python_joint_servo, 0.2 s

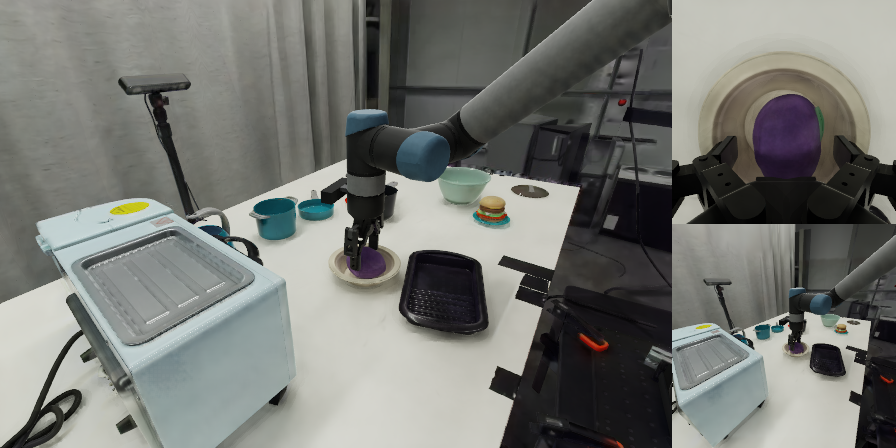R joints -198 -65 107 -132 -90 -22, 583 -48 49, 0 0 -100, 6 -100 0, 85. Camera 288 501 446, 50 -74 -45, -84 -54 -3
arm.servo_j([-3.456, -1.143, 1.870, -2.298, -1.572, -0.376])
arm.gripper.move(0.085)

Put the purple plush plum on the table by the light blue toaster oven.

arm.servo_j([-3.461, -1.123, 1.880, -2.321, -1.567, -0.381])
arm.gripper.move(0.045)
